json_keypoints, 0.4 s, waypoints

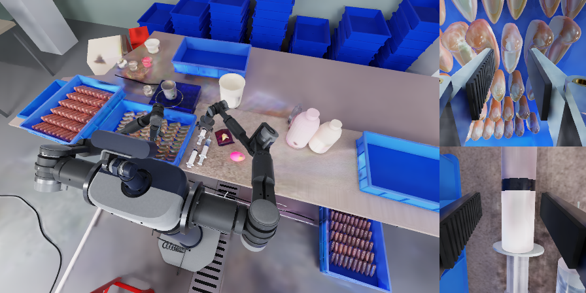R 604 25 38, 24 28 -93, -1 -96 -29, 50. L 395 287 95, -8 33 -94, -100 -5 7, 29. Camera -135 -289 1122, 50 13 -85, 26 -96 1
{"right": {"points": [575.6, -8.3, 149.1, 604.7, 59.1, 47.8, 603.8, -8.2, 27.2]}, "left": {"points": [404.7, 247.3, 207.7, 370.3, 286.1, 96.7, 419.4, 288.5, 93.3]}}

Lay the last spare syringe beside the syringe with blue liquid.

{"right": {"points": [576.9, -8.4, 168.7, 606.1, 59.8, 67.8, 604.9, -8.5, 46.6]}, "left": {"points": [404.6, 247.2, 207.6, 370.4, 286.1, 96.6, 419.2, 288.6, 93.2]}}
